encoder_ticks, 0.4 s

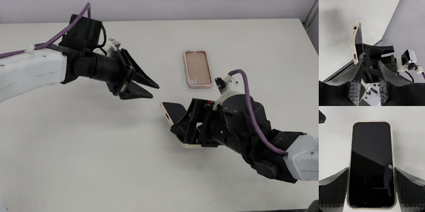R joints 41 72 23 19 5 39, 261 -76 94, 73 49 -48, 22 -83 -51, 75. L joints -23 103 69 -11 42 -66, 341 13 152, 19 -80 -57, 30 -50 81, 26. Camera -108 24 707, 58 -5 -81, -5 -100 2
2514,2871,2311,2269,2110,2491,75,1788,3224,2829,1923,2529,1302,26

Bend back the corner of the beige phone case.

2514,2871,2311,2269,2110,2491,62,1781,3217,2816,1938,2516,1299,26
